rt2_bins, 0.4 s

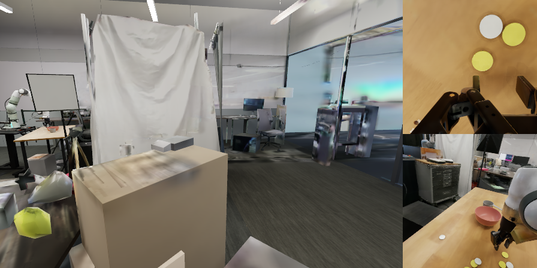R 484 69 37, -1 -2 -100, 51 86 -2, 46. Camera 2899 -3476 615, 7 98 -20, 100 -7 0

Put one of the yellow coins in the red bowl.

0 127 128 110 129 129 128 115
